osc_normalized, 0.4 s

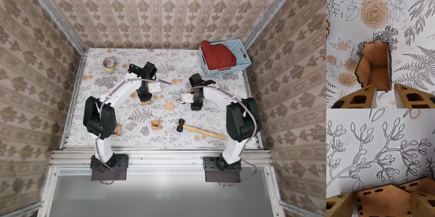R 353 -176 15, 6 -1 -100, 100 -2 6, 54. L 357 126 89, 2 2 -100, -92 -39 -2, 19. Camera 23 21 850, 33 0 -94, 2 -100 1

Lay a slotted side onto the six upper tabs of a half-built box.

[-0.110, 0.258, 0.282, -0.016, 0.111, -0.169, 0.08, 0.029, 0.451, 0.257, -0.234, -0.167, 0.485, 0.58]
